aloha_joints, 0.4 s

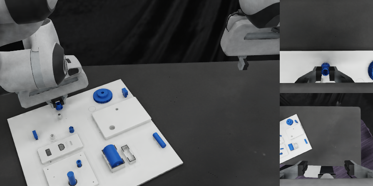R joints -1 -39 0 -158 1 121 45, 335 -258 315, 3 1 -100, -3 -100 -2, 78. L joints -12 30 9 -127 -12 157 29, 540 234 37, 0 0 -100, 39 -92 0, 15. Camera -123 48 706, 71 -7 -70, -10 -99 0
[-0.204, 0.531, 0.155, -2.222, -0.203, 2.737, 0.500, 0.19, -0.017, -0.681, -0.008, -2.756, 0.011, 2.108, 0.779, 1.00]

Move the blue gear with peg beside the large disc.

[-0.200, 0.550, 0.149, -2.214, -0.208, 2.749, 0.504, 0.13, -0.017, -0.681, -0.008, -2.756, 0.011, 2.108, 0.779, 1.00]
